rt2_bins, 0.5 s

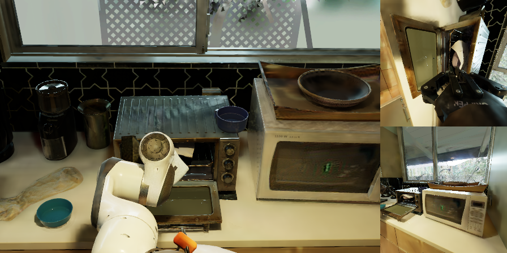R 414 230 234, 72 8 -69, 68 9 73, 16. Camera -647 63 1041, 84 6 -53, 8 -100 1

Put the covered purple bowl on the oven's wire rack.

0 117 128 133 126 133 127 210
